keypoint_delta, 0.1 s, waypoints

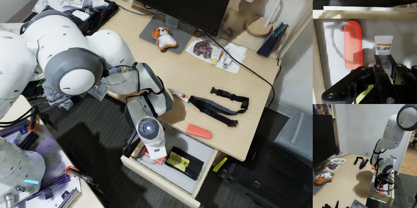R 4 1031 324, 8 98 18, 50 -19 84, 14. Camera 931, 0 89 45, 100 0 0

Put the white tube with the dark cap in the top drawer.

R515574514507499504493505480
